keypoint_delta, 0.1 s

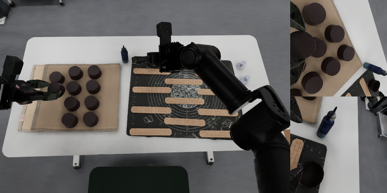R 8 771 488, -43 78 45, 90 34 26, 84. L -350 756 338, 45 77 45, 80 -14 -58, 57. Camera 854, 2 93 38, 100 -2 0

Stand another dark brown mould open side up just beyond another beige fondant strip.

R496493489486481490467508474 L511503491513474513531484500
